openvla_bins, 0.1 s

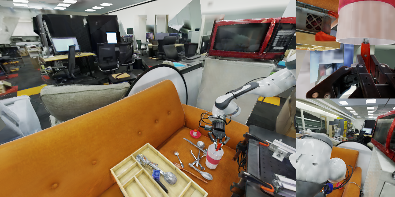R 444 311 755, -35 76 -55, 93 19 -33, 16. Camera 903, -3 -87 -49

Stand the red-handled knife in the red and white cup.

128 128 128 128 128 128 0
